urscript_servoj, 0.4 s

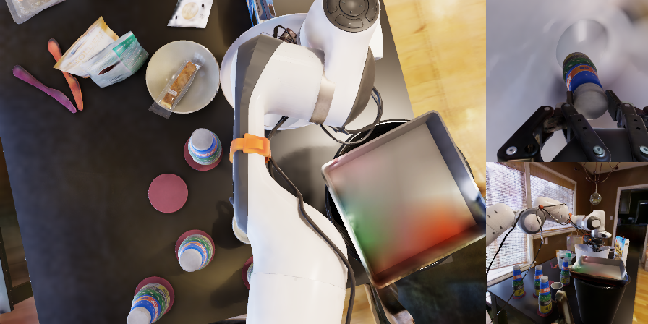R joints -15 50 2 -55 -2 107 28, 761 -179 234, 2 -1 -100, 65 76 1, 41. Camera 519 -25 1153, 8 -3 -100, -2 -100 3
servoj([-0.2544, 0.8665, 0.0361, -0.9599, -0.0320, 1.8595, 0.4958])
rq_move(131)

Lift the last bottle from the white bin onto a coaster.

servoj([-0.2354, 0.6119, 0.0392, -1.0230, -0.0266, 1.6998, 0.5147])
rq_move(251)
